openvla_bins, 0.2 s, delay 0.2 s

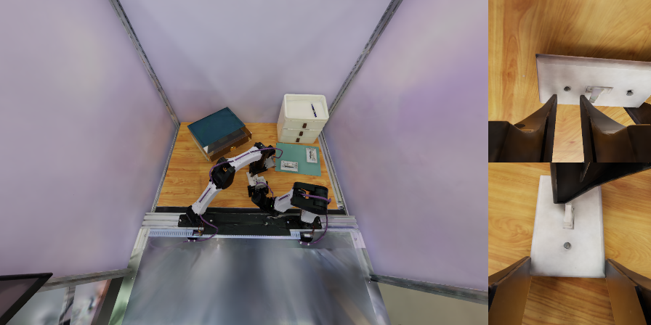R 71 147 986, -24 -62 74, 97 -23 11, 70. L 52 74 1014, -2 52 85, 32 81 -49, 20. Camera 954, 0 -50 -86

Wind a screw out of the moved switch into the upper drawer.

128 128 128 128 128 128 167 128 128 128 128 128 128 57
